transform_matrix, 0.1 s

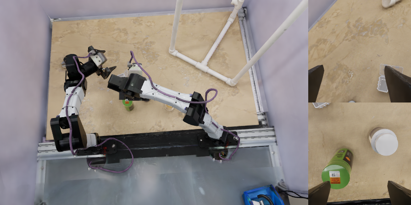R 216 92 154, 38 -1 -92, -9 -100 -3, 78. L 392 207 192, 58 -78 -23, -81 -54 -22, 86. Camera -123 19 1215, 27 -1 -96, -6 -100 -1
right matrix: 0.920 -0.085 0.382 0.216 -0.090 -0.996 -0.006 0.092 0.381 -0.029 -0.924 0.154; gripper: 0.078
left matrix: -0.049 -0.811 0.582 0.392 -0.318 -0.540 -0.779 0.207 0.947 -0.223 -0.231 0.192; gripper: 0.086

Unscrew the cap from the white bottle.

right matrix: 0.908 -0.303 0.290 0.212 -0.306 -0.951 -0.038 0.054 0.287 -0.054 -0.956 0.172; gripper: 0.073
left matrix: -0.061 -0.829 0.556 0.385 -0.316 -0.512 -0.799 0.195 0.947 -0.224 -0.231 0.192; gripper: 0.087
